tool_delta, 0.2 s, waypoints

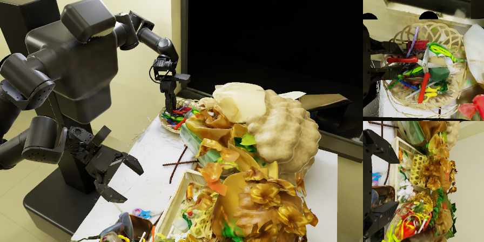R -138 723 546, 77 57 -28, -33 -1 -94, 108. L -51 867 1163, 10 99 -3, -34 1 -94, 29. Camera 919, 0 63 78, 100 0 0

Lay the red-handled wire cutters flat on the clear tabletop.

L502500503500500500496
